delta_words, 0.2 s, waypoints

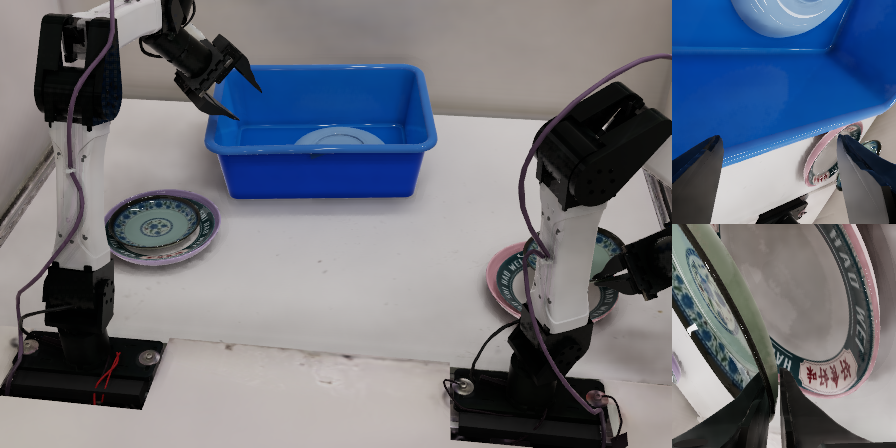R 386 807 939, -30 72 63, 36 70 -62, 5. L -160 709 1283, 55 76 36, 67 -65 35, 61. Camera 891, 0 60 80, 100 0 0

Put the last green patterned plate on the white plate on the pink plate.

R left 10 up 1 near 4 tipleft 3 close 5 L right 0 tipaway 0 close 1
